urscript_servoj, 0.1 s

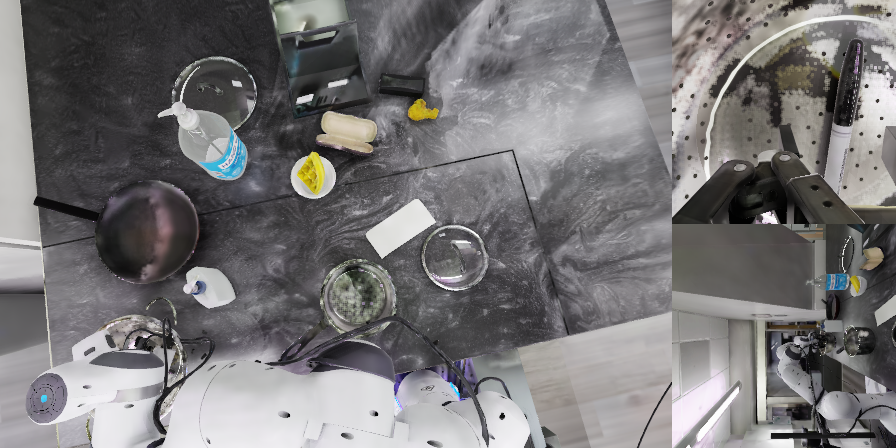R joints 34 39 37 -94 -21 127 15, 272 643 46, -7 9 -99, -87 47 10, 51. Camera 364 145 935, 15 -2 -99, -23 -97 -2
servoj([0.6018, 0.6789, 0.6531, -1.6337, -0.3661, 2.2240, 0.2608])
rq_move(112)

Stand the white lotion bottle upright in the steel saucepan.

rq_move(73)
